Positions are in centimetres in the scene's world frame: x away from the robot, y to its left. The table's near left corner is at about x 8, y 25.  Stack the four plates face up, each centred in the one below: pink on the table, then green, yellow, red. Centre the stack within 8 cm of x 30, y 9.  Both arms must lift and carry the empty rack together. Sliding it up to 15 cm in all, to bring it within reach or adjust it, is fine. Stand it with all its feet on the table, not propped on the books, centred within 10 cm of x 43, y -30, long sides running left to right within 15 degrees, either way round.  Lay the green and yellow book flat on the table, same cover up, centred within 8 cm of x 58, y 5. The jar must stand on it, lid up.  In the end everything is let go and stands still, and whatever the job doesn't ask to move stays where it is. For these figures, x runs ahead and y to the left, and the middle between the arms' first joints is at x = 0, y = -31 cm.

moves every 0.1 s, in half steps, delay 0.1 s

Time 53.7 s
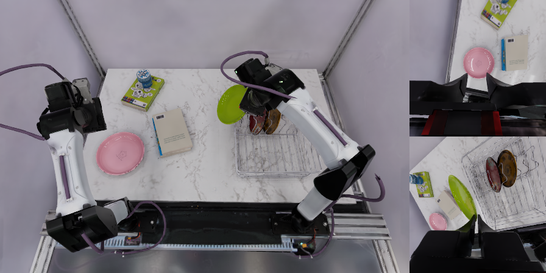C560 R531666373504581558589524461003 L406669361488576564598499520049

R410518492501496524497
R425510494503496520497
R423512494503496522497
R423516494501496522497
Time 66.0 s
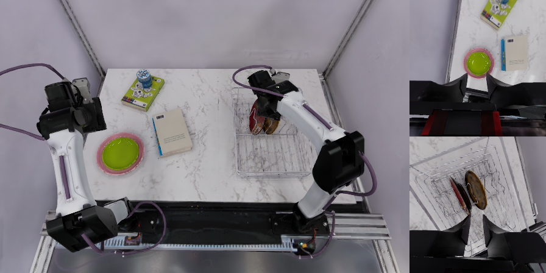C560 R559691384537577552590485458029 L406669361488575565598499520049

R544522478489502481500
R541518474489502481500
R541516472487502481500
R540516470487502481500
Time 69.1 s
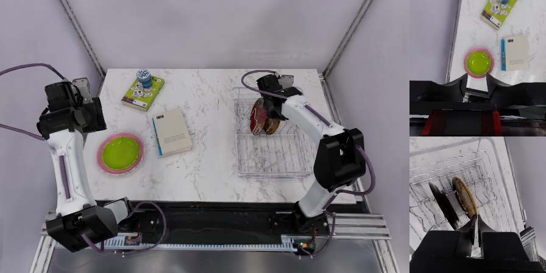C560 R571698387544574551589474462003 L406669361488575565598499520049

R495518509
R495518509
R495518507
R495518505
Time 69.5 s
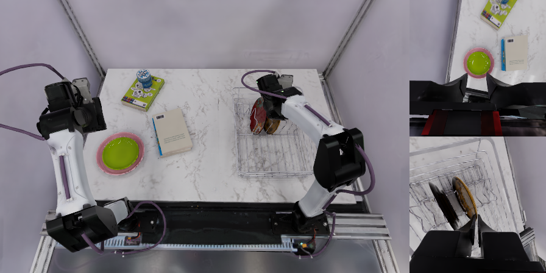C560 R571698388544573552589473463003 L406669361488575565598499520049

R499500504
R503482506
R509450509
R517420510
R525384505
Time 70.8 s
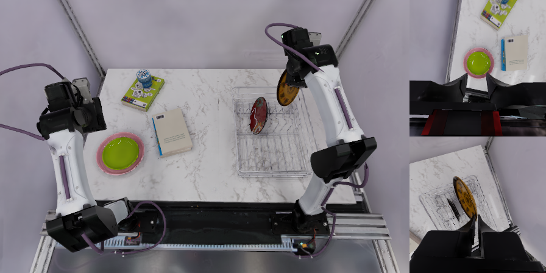C560 R577656392541571558590480460003 L406669361488575565598499520049

R409458435505494524497
R404474442508496527497
R436478456509502523497
R440472460513504524497
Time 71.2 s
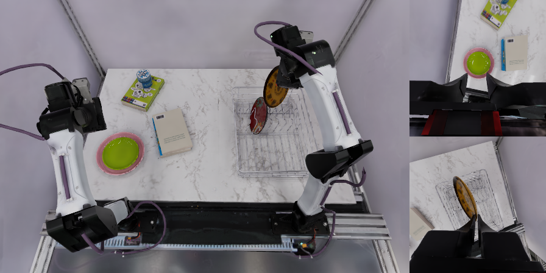C560 R563652386531574560593488466003 L406669361488575565598499520049

R436468460516504526497
R421466454518502528497
R436466458515502524497
R438472460514504526497
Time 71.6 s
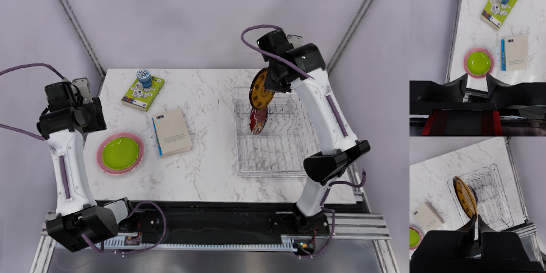C560 R552652383524575562594497467003 L406669361488575565598499520049

R439476466514506528497
R424480462514504530497
R437474468514504526497
R434474472514504530497
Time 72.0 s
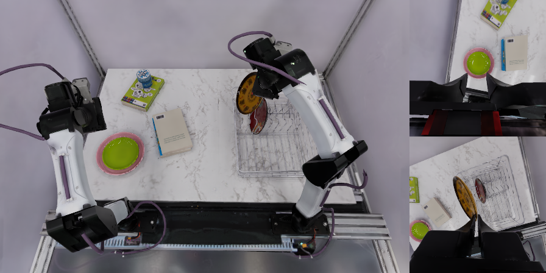C560 R542654379518576563595504468003 L406669361488575565598499520049

R434478476514506532497
R422486474513506535497
R436482476512504529497
R432480477512504533497
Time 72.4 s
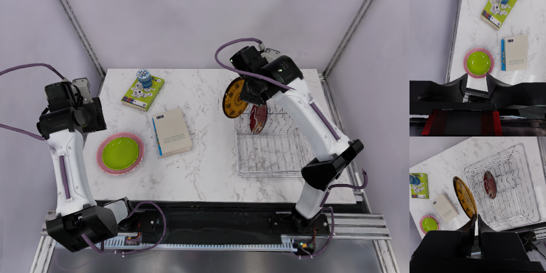C560 R531657376511577563594513469003 L406669361488575565598499520049

R431484481510506533497
R420492478509504535497
R433482481510502531497
R431488483508504531497
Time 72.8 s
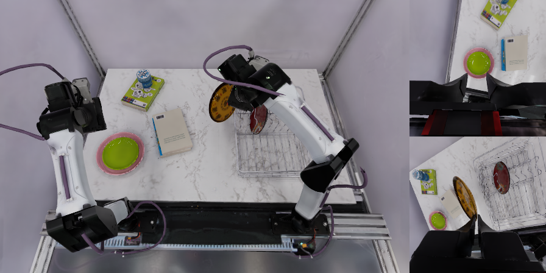C560 R521661373503577563593521469003 L406669361488575565598499520049

R429492485506504531497
R417500481504504534497
R431496483504502530497
R427500485504504530497
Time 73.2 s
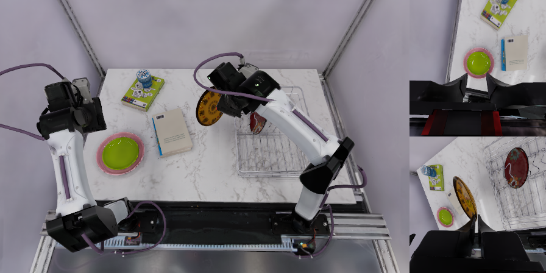C560 R511664371496578563590530469003 L406669361488575565598499520049

R424506490502504530497
R412514487500504532497
R426508488499502526497
R424510488500502528497
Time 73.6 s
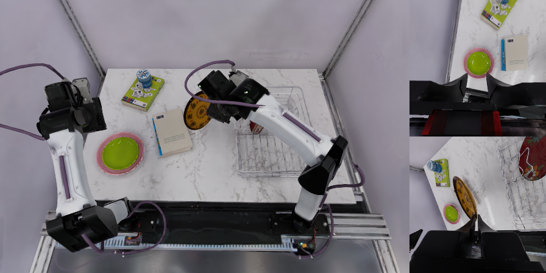C560 R502669369489578562587537469003 L406669361488575565598499520049

R422510488500502528497
R409516486498502533497
R424506488499502526497
R422508488498502529497
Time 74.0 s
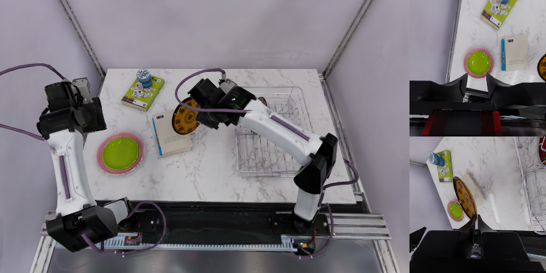C560 R492674367482578560584543468003 L406669361488575565598499520049

R420506488498504531497
R409512486498502533497
R426506488499502526497
R422508486497502527497
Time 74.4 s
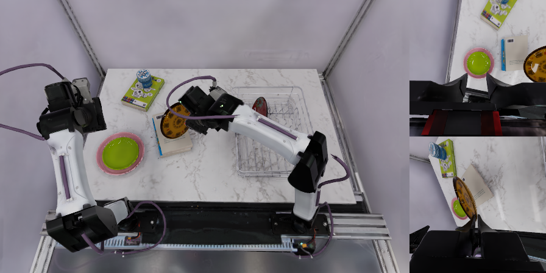C560 R482680366476578558581549467003 L406669361488575565598499520049

R420506486498502529497
R407510486498502533497
R423504486500502528497
R421506484498502529497
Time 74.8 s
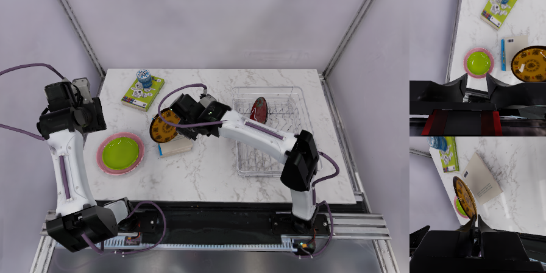C560 R472686364470577556577554466003 L406669361488575565598499520049

R418504487498502529497
R405506486498502533497
R422500488500502528497
R419498484498500529497
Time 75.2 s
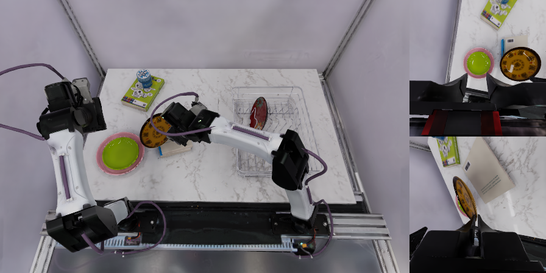C560 R463693362465577554573558465003 L406669361488575565598499520049

R416492487498502531497
R405500486498502533497
R420492486500502528497
R411484486500500530497
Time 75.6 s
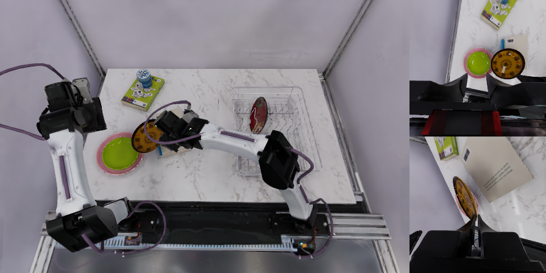C560 R454702360461576551570561463003 L406669361488575565598499520049

R406470490502502534497
R392472494501502538497
R410466494502502534497
R410472490500502532497
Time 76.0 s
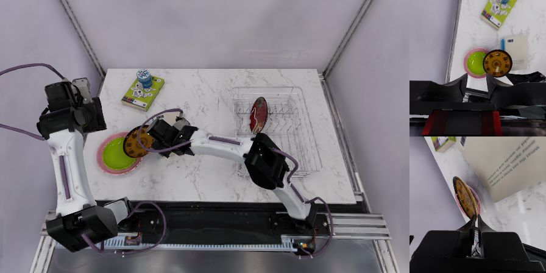C560 R445709359456575550567564462003 L406669361488575565598499520049

R408470488500502534497
R396468492501502536497
R410466490502502534497
R420464488502500530497
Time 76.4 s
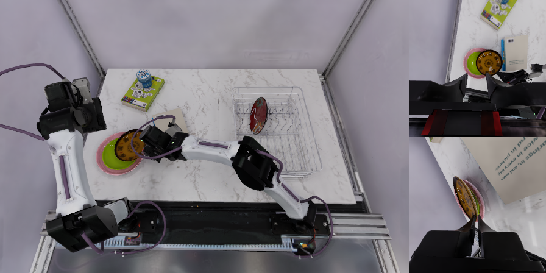C560 R436715358452572549562568461003 L406669361488575565598499520049

R428456489502502530497
R427446496502502530497
R431446495502502530497
R439448494501500526497
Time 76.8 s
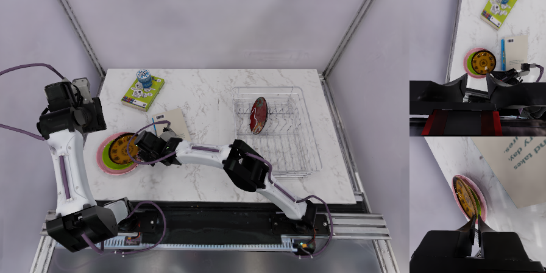C560 R429720356449571549559570461003 L406669361488575565598499520049

R446448491501500524497
R451446492501500524497
R453448492501500522497
R453448492501500522497
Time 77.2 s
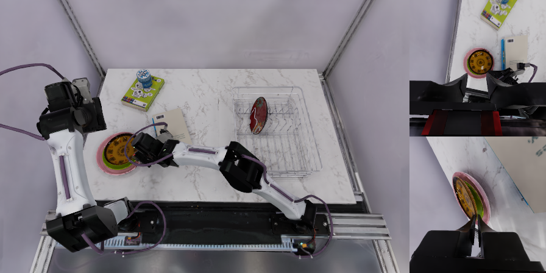C560 R425721356446569548557572460003 L406669361488575565598499520049

R453450492503500520497
R460450491503500520497
R464448491502502518497
R471446492502502516497
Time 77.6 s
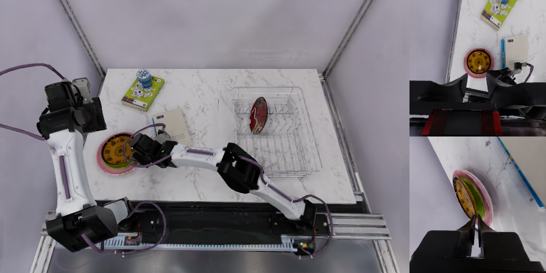C560 R423722356445568548555573460003 L406669361488575565598499520049

R471446494502502516497
R473446493502502516497
R473446495502502516497
R477450495502500514497
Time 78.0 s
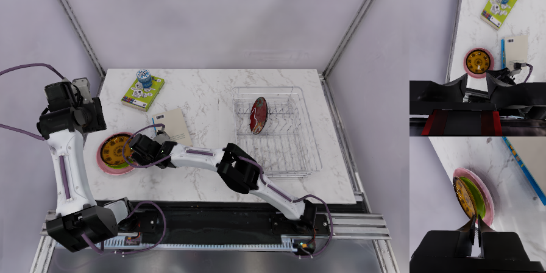C560 R422721356444567548554574460003 L406669361488575565598499520049

R481458496502500512497
R490472501501500508497
R497482504
R499486504
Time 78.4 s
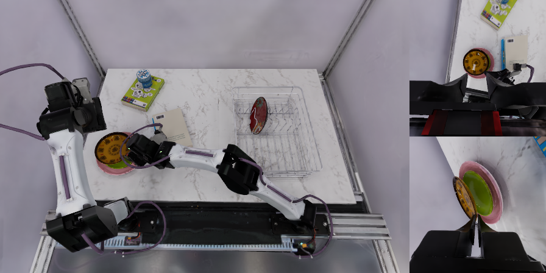C560 R419717355441564549551576460003 L406669361488575565598499520049

R501488504
R501488504
R501490504
R502492502
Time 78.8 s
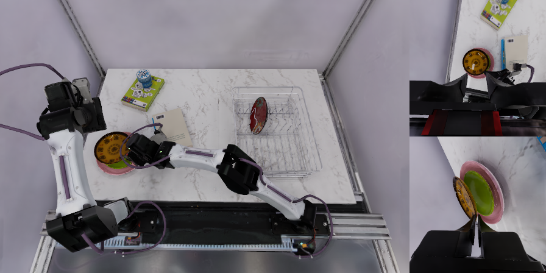C560 R419716355440564549550577460003 L406669361488575565598499520049

R502492500
R502492500
R502494500
R502494500
R502494498
R502494498
R510502497499500496497
R519510493499500492497
R527526490498500488497
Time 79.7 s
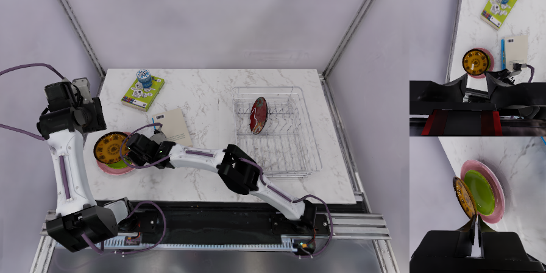C560 R419716355440564548550577460003 L406669361488575565598499520049

R533542490498500484497
R527552492500500486497
R520556495500500488497
R510538501501500492514
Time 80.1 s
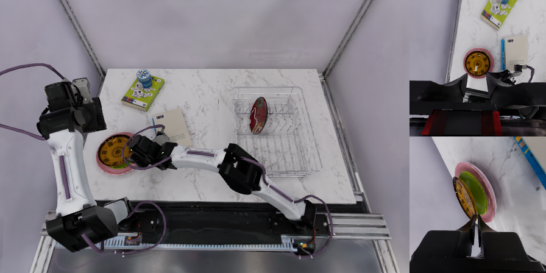C560 R422719353443567547553574459003 L406669361488575565598499520049

R503518506503502496511
R501514506503500496510
R503516506503500494500
R512506498503502494500
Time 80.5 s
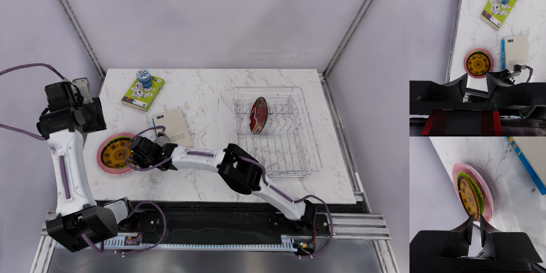C560 R422720353443567547553574459014 L406669361488575565598499520049

R521496489503500494500
R542482484503500490505
R562466482502502488506
R578464492503500479506
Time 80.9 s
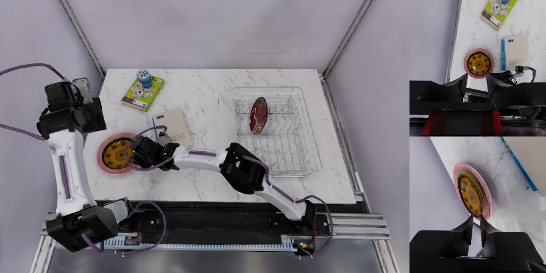C560 R425717352443567547553574459017 L406669361488575565598499520049

R589476504502500471500
R595502514501500464500
R607528516500500456500
R620542522499502450500
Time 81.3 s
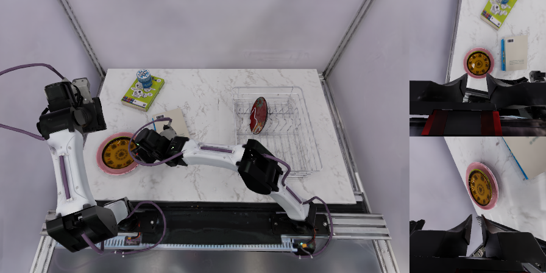C560 R432702351442565548553575462020 L406669361488575565598499520049

R626542526497502446500
R628532523499500446500
R628526521499500448500
R630526519499498448500
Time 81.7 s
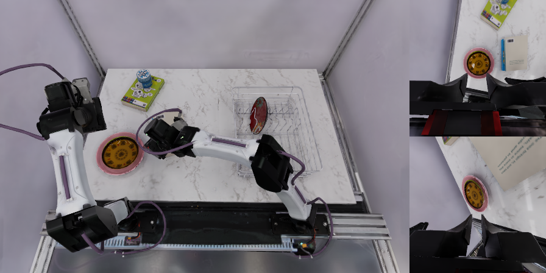C560 R445698355451572549562568462020 L406669361488575565598499520049

R631530517497498446505
R633534517497498444505
R633538517497498444500
R635536514497498444500
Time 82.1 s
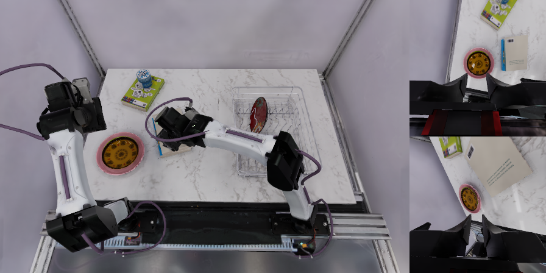C560 R458693359460577550570561463025 L406669361488575565598499520049

R635532514495498446500
R637532514495498446500
R637534514495498446506
R637536512495498444506
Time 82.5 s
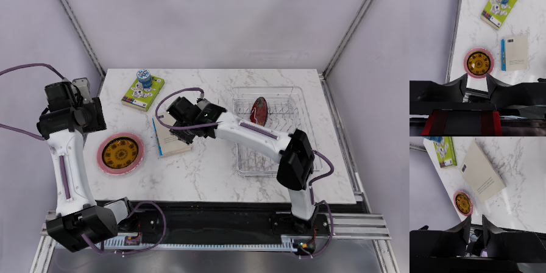C560 R472688363469580551577553464026 L406669361488575565598499520049

R637536510493498444500
R637536510493498444500
R639534512493498444500
R638532510493498446500
